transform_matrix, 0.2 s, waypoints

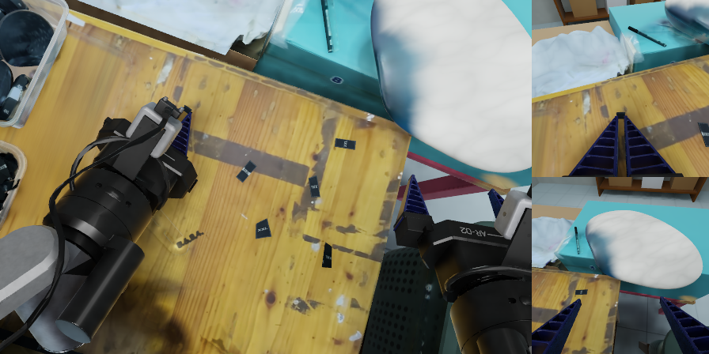R 436 -220 128, 81 12 -58, 15 -99 0, 102. L 440 109 23, 85 -24 -47, -28 -96 -1, 10. Camera 281 89 704, 17 -15 -97, 28 -94 19
right matrix: 0.572 0.147 0.807 0.436 0.085 -0.989 0.120 -0.220 0.816 0.000 -0.578 0.128; gripper: 0.102
left matrix: 0.450 -0.277 0.849 0.440 -0.135 -0.961 -0.242 0.109 0.883 -0.005 -0.470 0.023; gripper: 0.010

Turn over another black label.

right matrix: 0.572 0.147 0.807 0.436 0.085 -0.989 0.121 -0.220 0.816 -0.001 -0.578 0.128; gripper: 0.103
left matrix: 0.450 -0.280 0.848 0.435 -0.130 -0.960 -0.247 0.108 0.884 0.001 -0.468 0.022; gripper: 0.009
